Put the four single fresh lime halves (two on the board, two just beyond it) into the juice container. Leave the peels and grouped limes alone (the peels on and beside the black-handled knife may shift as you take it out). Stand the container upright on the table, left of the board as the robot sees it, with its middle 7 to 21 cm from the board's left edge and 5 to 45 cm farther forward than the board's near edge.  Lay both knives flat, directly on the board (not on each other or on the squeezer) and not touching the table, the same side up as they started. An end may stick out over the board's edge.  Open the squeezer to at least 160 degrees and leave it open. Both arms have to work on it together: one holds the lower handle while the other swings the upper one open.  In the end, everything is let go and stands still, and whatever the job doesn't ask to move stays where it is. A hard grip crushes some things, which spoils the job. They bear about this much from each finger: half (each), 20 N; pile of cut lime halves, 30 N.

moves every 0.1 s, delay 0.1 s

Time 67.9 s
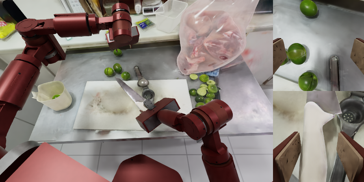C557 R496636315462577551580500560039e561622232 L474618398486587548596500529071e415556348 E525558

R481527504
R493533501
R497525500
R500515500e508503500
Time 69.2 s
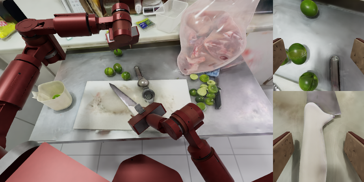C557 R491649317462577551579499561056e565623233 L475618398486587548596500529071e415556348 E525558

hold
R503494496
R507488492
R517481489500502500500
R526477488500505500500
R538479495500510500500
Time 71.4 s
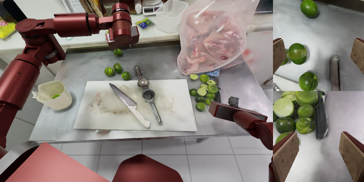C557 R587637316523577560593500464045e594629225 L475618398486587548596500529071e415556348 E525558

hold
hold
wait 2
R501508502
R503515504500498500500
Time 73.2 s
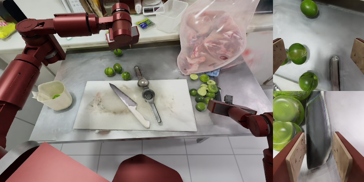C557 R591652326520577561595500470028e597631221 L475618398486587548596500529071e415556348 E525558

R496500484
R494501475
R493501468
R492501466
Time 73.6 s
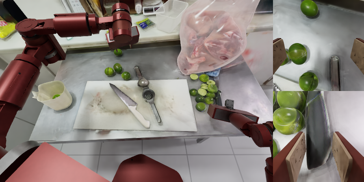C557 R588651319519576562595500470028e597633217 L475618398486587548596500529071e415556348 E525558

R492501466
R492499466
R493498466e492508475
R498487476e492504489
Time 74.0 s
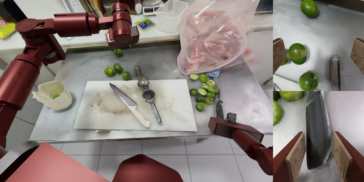C557 R584650302519576562595500470028e596637208 L475618398486587548596500529071e415556348 E525558

R502475486
R503467494500499500490
R502464498500497500490
R491474502500492500490
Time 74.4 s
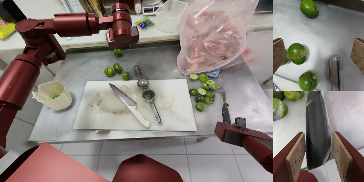C557 R586638298518577562596500472028e594636210 L475618398486587548596500529071e415556348 E525558

R480486504500488500490
R469494505500483500490
R462498506501479500490
R459500506500477500490
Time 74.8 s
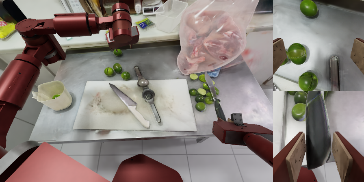C557 R573634300502577564600500497028e595634215 L475618398486587548596500529071e415556348 E525558

R459500506500477500490
R461500506500479501490
R463501506500480501490
R472512504500485500490
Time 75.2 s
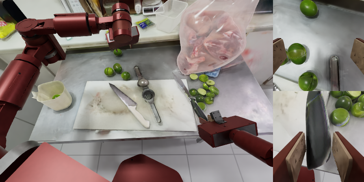C557 R556635302481577561595500530028e595634216 L475618398486587548596500529071e415556348 E525558

R481523503500489500490
R490528501500494500490
R497530500e497509479
R499522500e496506484
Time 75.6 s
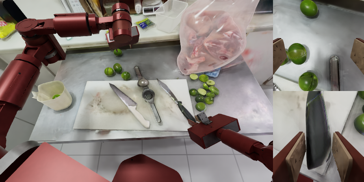C557 R550645303474576559592500540028e595635213 L475618398486587548596500529071e415556348 E525558

R500514499
R500507500
hold
hold
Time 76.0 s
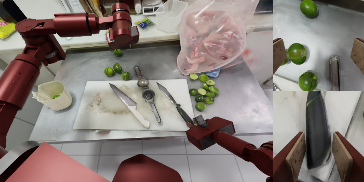C557 R550649303474577559592500540028e595636209 L475618398486587548596500529071e415556348 E525558

hold
R500500500500500500516
R500500500500500500516
R500500500500500500508
hold
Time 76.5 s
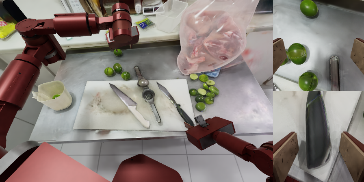C557 R551649303474577559592500540045e595636209 L475618398486587548596500529071e415556348 E525558

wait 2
R502494495
R504488491
R505476489
R505465488
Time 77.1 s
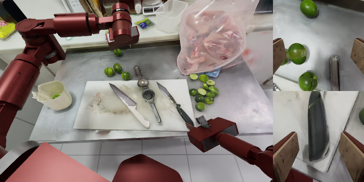C557 R552643300475577559592499540044e595635212 L475618398486587548596500529071e415556348 E525558

R503460493500500500527
R501459498500500500527
R500468501501500500506
R500479501
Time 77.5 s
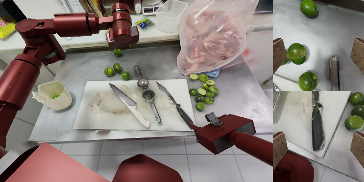C557 R553627298475576560592499540072e594631221 L475618398486587548596500529071e415556348 E525558

R499490500
R500497500
hold
hold
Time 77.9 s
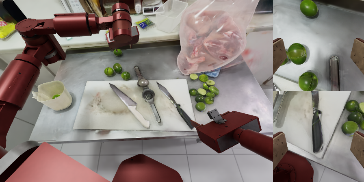C557 R553625298475576560592499540072e594630225 L475618398486587548596500529071e415556348 E525558

hold
hold
hold
hold
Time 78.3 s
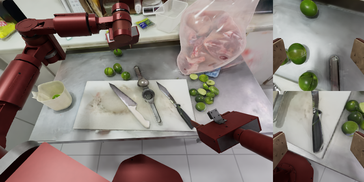C557 R553625298475576560592499540072e594630225 L475618398486587548596500529071e415556348 E525558

hold
hold
hold
hold
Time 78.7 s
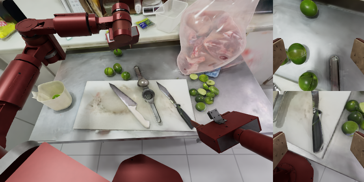C557 R553625298475576560592499540072e594630225 L475618398486587548596500529071e415556348 E525558

hold
hold
hold
hold
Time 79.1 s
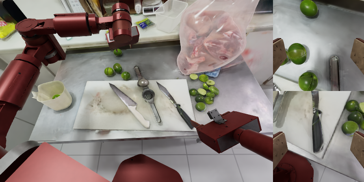C557 R553625298475576560592499540072e594630225 L475618398486587548596500529071e415556348 E525558

done
